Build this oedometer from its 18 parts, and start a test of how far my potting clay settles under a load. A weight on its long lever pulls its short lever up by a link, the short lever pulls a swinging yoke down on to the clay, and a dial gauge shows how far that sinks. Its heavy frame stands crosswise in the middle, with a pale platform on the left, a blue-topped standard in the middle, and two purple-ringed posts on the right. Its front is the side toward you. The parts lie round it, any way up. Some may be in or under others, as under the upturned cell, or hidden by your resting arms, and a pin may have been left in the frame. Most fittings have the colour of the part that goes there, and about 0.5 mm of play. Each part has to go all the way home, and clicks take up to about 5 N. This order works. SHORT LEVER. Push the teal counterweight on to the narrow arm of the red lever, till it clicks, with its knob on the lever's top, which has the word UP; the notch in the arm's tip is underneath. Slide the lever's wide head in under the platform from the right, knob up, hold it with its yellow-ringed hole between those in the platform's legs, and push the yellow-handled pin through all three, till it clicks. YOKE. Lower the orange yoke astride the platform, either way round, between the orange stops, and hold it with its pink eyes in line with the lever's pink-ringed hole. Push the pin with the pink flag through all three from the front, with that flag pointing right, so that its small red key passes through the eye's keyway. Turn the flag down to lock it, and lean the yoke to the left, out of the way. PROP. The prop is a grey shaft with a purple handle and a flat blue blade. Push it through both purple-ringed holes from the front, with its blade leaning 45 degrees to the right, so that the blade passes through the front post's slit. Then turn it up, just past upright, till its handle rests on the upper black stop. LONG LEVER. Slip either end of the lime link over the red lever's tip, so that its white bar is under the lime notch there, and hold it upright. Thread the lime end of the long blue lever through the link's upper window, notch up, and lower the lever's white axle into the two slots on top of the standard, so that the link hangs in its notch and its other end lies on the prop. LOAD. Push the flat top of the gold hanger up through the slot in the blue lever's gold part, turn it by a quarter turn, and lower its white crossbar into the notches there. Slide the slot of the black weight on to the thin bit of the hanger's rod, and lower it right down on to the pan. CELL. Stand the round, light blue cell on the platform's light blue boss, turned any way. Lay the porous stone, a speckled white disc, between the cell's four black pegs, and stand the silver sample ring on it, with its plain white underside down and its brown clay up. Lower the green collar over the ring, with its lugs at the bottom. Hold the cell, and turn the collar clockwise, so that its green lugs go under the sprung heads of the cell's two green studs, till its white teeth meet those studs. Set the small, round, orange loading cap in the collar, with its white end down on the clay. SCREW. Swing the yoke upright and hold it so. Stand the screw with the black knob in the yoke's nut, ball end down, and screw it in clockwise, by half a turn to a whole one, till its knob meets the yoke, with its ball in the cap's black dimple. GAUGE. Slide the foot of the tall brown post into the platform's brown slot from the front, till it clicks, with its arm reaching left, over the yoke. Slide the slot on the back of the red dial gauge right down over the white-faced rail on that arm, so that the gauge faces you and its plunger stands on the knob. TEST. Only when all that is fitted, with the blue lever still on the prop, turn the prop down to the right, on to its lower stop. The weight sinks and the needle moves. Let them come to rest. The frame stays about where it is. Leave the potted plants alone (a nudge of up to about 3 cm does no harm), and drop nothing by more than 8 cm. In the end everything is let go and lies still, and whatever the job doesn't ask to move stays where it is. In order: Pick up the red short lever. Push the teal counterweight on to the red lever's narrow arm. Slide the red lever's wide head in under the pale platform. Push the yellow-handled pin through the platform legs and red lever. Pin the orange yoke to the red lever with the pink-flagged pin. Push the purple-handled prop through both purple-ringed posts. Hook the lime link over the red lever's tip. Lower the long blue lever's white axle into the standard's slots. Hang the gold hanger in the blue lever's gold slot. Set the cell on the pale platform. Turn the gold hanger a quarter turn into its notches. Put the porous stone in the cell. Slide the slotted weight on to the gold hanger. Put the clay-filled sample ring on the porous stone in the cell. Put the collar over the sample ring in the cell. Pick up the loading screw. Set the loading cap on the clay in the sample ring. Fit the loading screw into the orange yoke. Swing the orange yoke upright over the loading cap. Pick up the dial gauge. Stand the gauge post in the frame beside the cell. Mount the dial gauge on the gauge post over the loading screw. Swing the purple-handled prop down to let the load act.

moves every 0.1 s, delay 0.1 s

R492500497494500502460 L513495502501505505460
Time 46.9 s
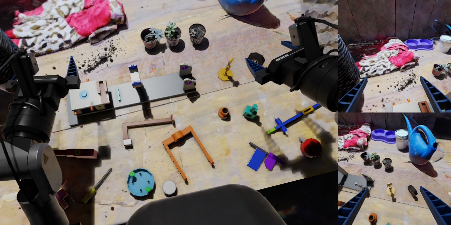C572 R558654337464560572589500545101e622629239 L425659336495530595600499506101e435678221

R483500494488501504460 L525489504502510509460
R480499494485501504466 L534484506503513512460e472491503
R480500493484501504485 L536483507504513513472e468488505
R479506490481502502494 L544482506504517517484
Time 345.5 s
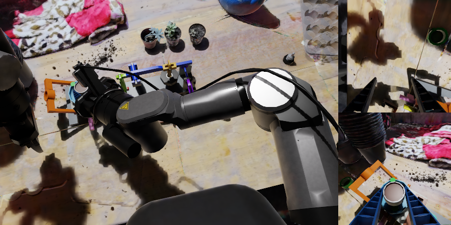C572 R437682326433551554565506576040e545621291 L412682289496595469452526584066e397607246

R494520503504497498490 L465515512501474507500
R499517499 L465521513506480505500
R500506500 L468526514509487503500
L471524512511492501500
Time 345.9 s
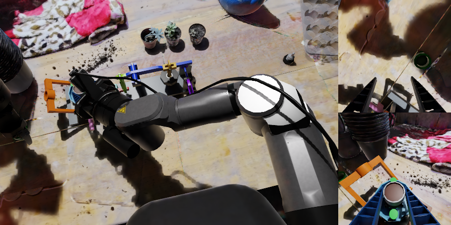C572 R435687328432550554562500579040e542624290 L398688294498596473426517565066e398608247

L474523511511495500500e488502486
L479520509511498500500
L483518507510500500500
L485517507510501500500
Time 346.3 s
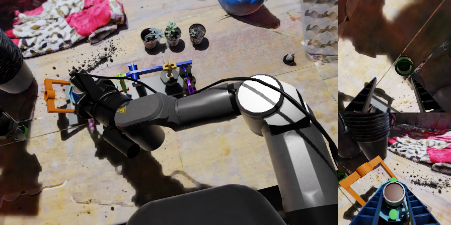C572 R435687328432550554562499579040e542624290 L389697299499599489422506562066e394610242

L486517508510501499500
L491511503505501499500
L497504499
hold
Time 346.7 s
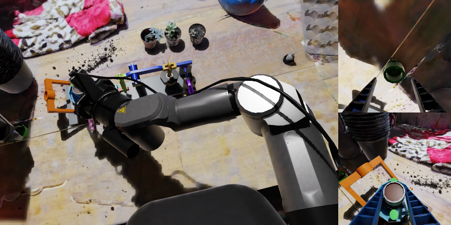C572 R435687328432550554562499579040e542624290 L384702301500600499423500564066e391612237

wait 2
R500502499500501501490
R501505499
R501505498498501501490
R501504500
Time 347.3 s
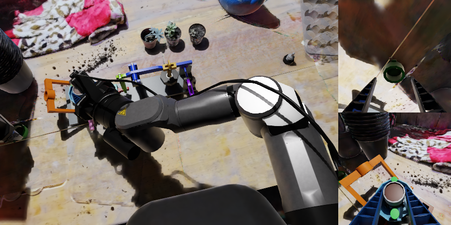C572 R435688327432549554562500578040e542625290 L384702301500600499423500563066e391612237

R500503500
R500504500
R500503500
R500503500
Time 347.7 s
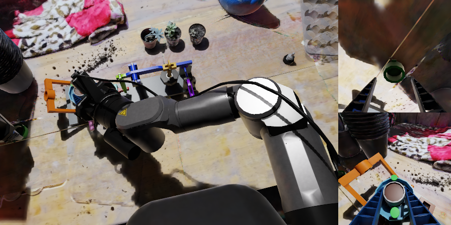C572 R435689327432550554562501578040e542626290 L384702301500600499423501564066e391612237

R500504500
R500503500
R500500500
hold
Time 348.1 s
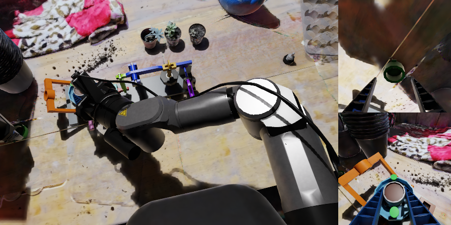C572 R434690327432549554562501578040e542627290 L384702301500600499423501564066e391612237

hold
hold
L500506501
L500511501
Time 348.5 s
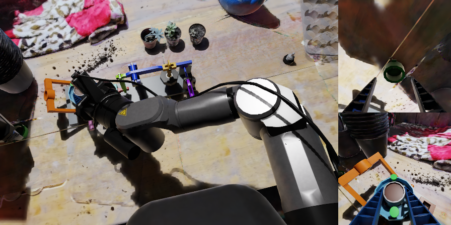C572 R434690327432550554562501578040e542627290 L384702301500600499423500564066e391612237

R500501500 L500513500500499500500
L498512499
L498510499
R501501500 L498508498
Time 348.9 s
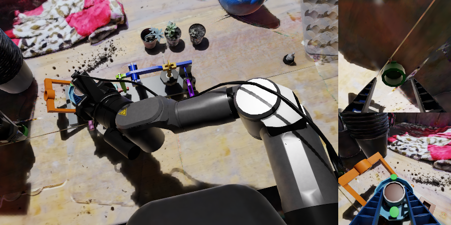C572 R434690327432550554563501578040e542627290 L385706302501600500422501563066e391614238

L499505498
L498506498
R501502500 L499507499
L498508499
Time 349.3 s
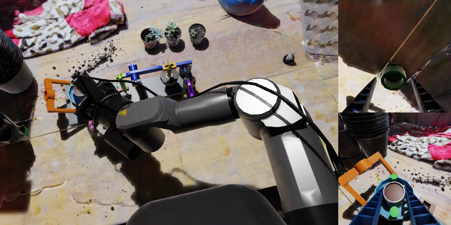C572 R435690327432550554562501578040e542627290 L385708302501600500422501563066e392615239

R500501500501500500514 L498505499500500501460
R500500500501500500507 L498503498500499501460
R500501500500500500506 L499502498500500500460
L498501498499500500460
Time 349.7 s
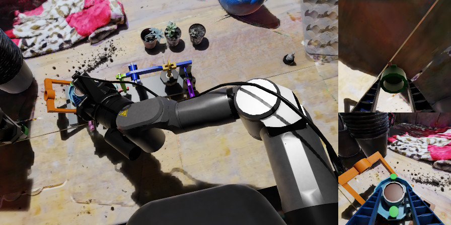C572 R435690327432549554562501578047e542627290 L385710302500600500422500563046e392616239

L498501498499499500460
L499501499500500500460
hold
hold
